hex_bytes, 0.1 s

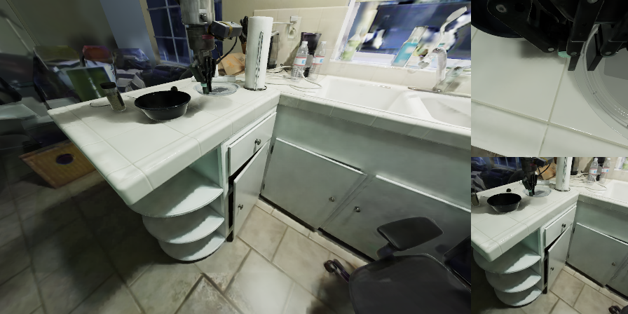R -95 159 553, 2 100 0, 35 -1 94, 15. Camera 236, 1 64 77, 100 -2 0

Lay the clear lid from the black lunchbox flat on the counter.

8067FE8528168027FFFF2
